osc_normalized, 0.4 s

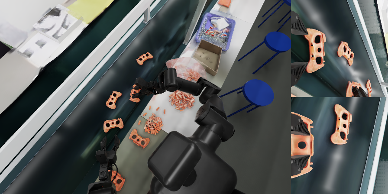R 479 -214 70, 57 31 -76, 48 -88 0, 43. L 373 132 86, 63 -52 -58, -64 -77 0, 59. Camera 164 23 1018, 22 -26 -94, -75 -66 0

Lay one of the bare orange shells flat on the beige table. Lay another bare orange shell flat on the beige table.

[0.002, 0.001, 0.002, 0.000, 0.000, 0.000, 0.48, 0.091, -0.123, -0.001, 0.003, 0.005, 0.075, -0.11]
